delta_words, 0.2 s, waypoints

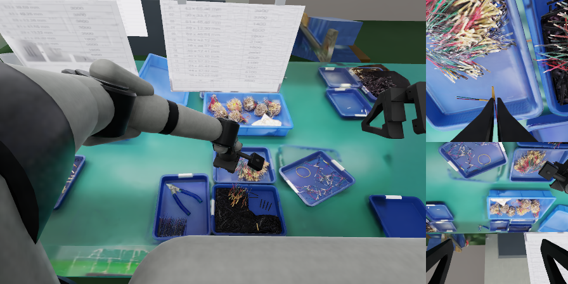R 302 233 255, -3 84 54, -100 -2 -2, 89. L 56 588 423, 5 99 13, -36 14 -92, 3. Base. Camera 644, 1 74 68, 100 -1 0

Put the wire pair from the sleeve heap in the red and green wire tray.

R right 0 close 1 L down 14 away 1 cw 4 close 3 B500500500
